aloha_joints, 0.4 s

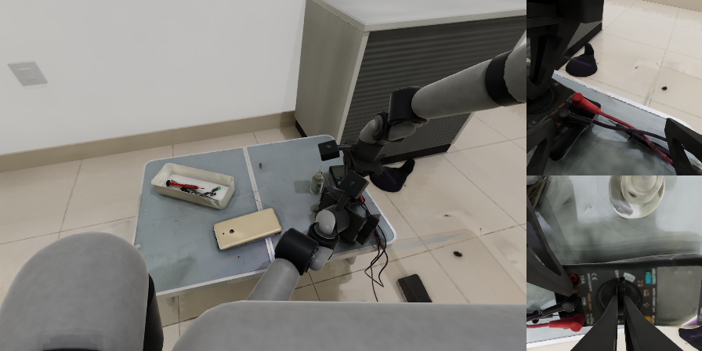R joints -86 21 -114 -60 47 7 -45, 525 -156 49, -1 16 -99, 100 4 0, 5. L joints 23 8 -41 -122 -17 31 -19, 444 -166 43, 58 -75 -32, -78 -63 7, 89. Torso joints 80. Base. Camera 63 60 543, 69 1 -72, 1 -100 0
[0.394, 0.139, -0.708, -2.123, -0.298, 0.543, -0.338, 0.99, -1.501, 0.359, -1.993, -1.051, 0.822, 0.115, -0.782, 0.05, 0.080, 0.000, 0.000, 0.000]

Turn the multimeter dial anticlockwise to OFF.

[0.401, 0.158, -0.703, -2.099, -0.302, 0.571, -0.340, 1.00, -1.503, 0.349, -1.994, -1.018, 0.774, 0.039, -0.839, 0.23, 0.080, 0.000, 0.000, 0.000]
